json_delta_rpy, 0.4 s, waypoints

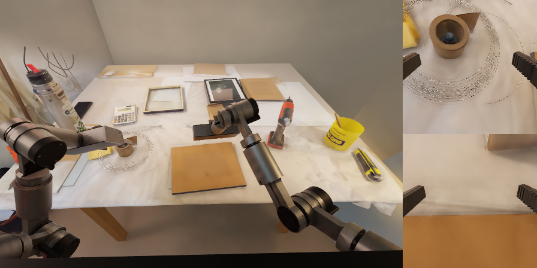R 684 -42 33, 58 6 -81, 10 -99 0, 92. L 576 306 110, 60 -13 -79, 7 -97 22, 91. Base. Head 0 45. Camera 144 4 573, 72 -1 -69, -2 -100 -1

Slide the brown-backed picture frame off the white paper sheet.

{"right": {"position": {"x": 0.8, "y": -0.8, "z": -7.5}, "rotation": {"roll": 0.0, "pitch": 0.0, "yaw": -0.2}}, "left": {"position": {"x": 0.1, "y": 0.0, "z": 0.1}, "grip": 1.00}, "head": {"pan": 0.0, "tilt": -0.1}}
